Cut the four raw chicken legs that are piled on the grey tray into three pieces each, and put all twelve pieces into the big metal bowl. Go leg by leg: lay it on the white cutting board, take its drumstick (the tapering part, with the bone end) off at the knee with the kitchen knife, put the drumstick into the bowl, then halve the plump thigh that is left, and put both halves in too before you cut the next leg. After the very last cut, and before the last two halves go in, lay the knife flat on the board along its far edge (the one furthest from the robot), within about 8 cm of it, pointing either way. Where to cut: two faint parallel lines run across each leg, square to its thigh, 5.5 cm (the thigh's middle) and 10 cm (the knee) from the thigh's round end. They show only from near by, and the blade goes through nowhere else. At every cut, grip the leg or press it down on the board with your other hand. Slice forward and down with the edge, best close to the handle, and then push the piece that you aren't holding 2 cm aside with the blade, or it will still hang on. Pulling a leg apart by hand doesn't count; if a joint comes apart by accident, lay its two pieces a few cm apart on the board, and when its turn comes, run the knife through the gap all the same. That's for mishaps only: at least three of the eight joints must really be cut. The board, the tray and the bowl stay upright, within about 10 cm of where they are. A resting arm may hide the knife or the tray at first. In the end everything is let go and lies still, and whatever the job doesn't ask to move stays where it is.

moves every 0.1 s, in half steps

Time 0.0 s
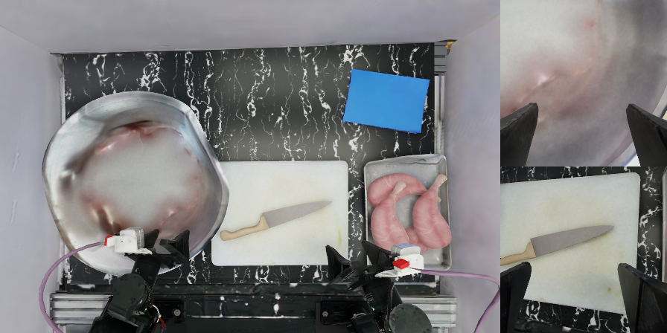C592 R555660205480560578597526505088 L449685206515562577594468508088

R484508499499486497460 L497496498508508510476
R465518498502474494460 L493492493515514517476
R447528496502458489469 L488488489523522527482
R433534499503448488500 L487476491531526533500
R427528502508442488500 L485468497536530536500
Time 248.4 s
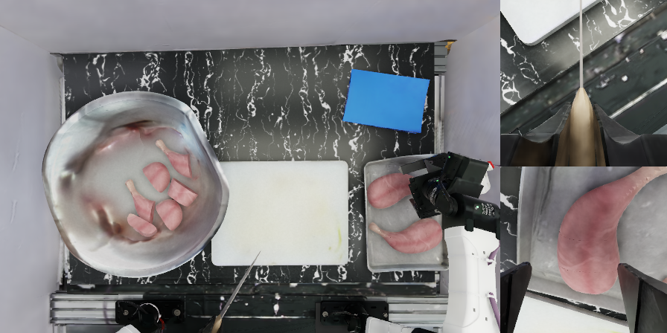C592 R609696235531594517538504408088 L479690145542564565584501445020

R514516486489508498500
R514516486488508499500
R512518486490506501500
R512516486490506501500
R507512486493504500500
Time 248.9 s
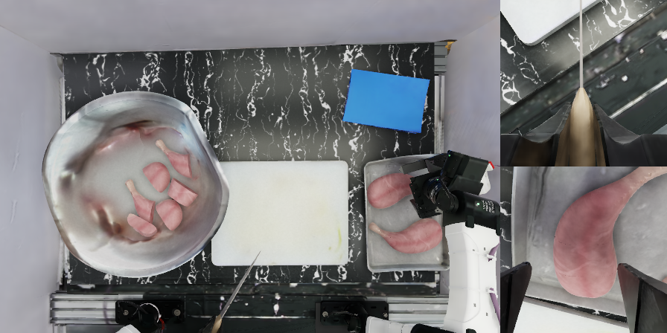C592 R611698234531594513536501407088 L479690145542564565584501445020

R504506491
R501502496
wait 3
R496516495500502500500
R492532490
R492548490
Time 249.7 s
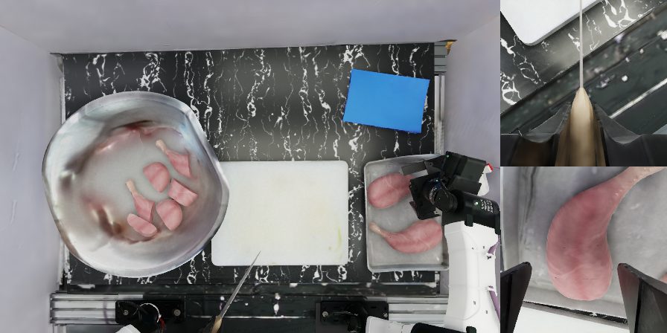C592 R611700232531594510534499406088 L479690145542564565584501445020

R494556494
R497538505
R499536512506500499500
R499538509
R497540505
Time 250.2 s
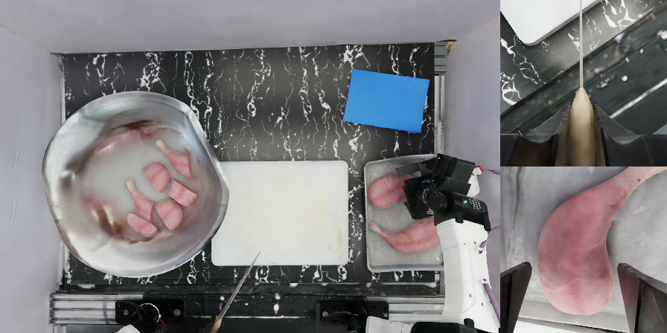C592 R611706231531594510534499406088 L479690145542564565584501445020

R496538502
R496532502
R497530505
R496532502
R496534502
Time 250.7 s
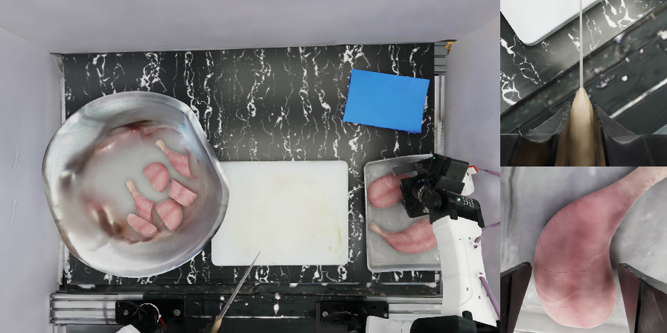C592 R611710232531594510533499406088 L479690145542564565584501445020

R496530499
R494522501
R494516501
R496514499
R496514499
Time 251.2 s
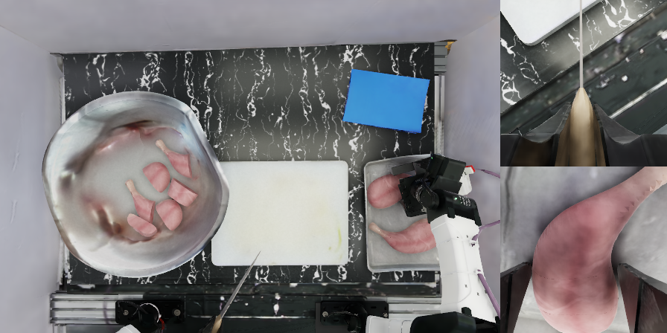C592 R611712232532594511533499406088 L479690145542564565584501445020

R494514498
R494510498
R496508499
R496508499
R498508499
R498508499
R498508499
R498508499
R498508499
R498508499
R497508498
R496508499
R498508499500500500460
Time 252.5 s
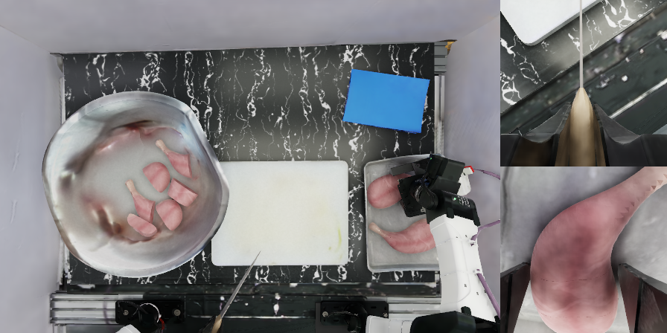C592 R611712232532594511533500406083 L479690145542564565584501445020

R498508499500500500460
R499506494498500499460
R496506495498498499460
R496506495498500499460
R499484494
R500462493
R500420493
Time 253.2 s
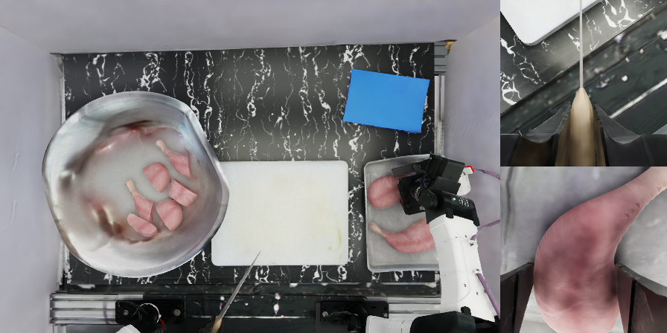C592 R611712232532594511533500406078 L479690145542564565584501445020

R499376494
R492356497500496500490
R485348504507492497490
R472374496508476498490
R458400484506460499490
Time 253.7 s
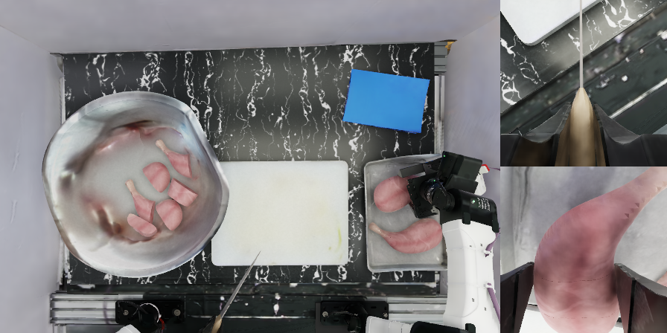C592 R610699231531595509535497407078 L479690145542564565584501445020

R444422482506446499490
R436438484507438500490
R430450482506434502490
R432454491509434504490
R433454499512434503490
